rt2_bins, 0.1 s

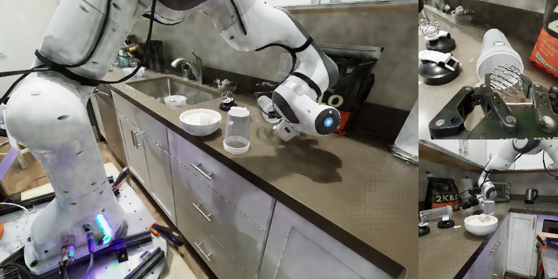R 720 -72 65, 60 74 -31, 78 -63 2, 50. Camera -10 -486 380, 56 66 -49, 76 -64 1

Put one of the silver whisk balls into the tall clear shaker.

0 128 128 128 128 128 128 228
